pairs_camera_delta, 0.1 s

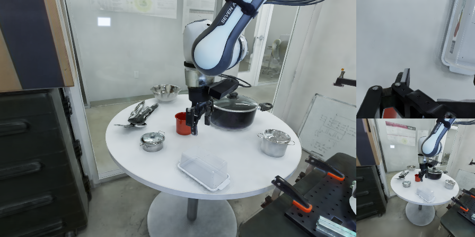R 82 41 666, 9 91 39, -60 37 -71, 82. Camera 449, 2 -90 -44

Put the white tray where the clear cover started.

position x=-70 y=+26 z=+0 rotation rx=+2.9 ry=+5.4 rz=+8.9 grip=+1
